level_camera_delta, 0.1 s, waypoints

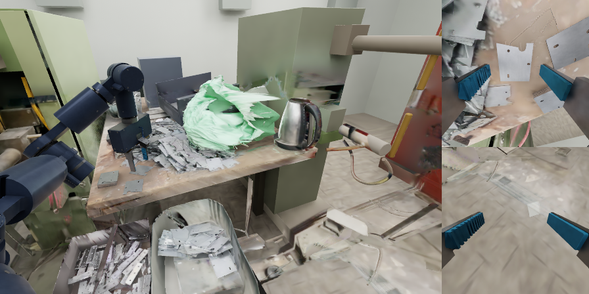R 669 916 171, 43 68 60, 82 -2 -57, 92. L -301 406 643, -1 100 0, -25 0 -97, 71. Base. Head 34 28. Camera 443, -1 48 88, 100 1 0

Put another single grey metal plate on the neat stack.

R500500500500501500499 L500506500499500499499 B500500500 E499500
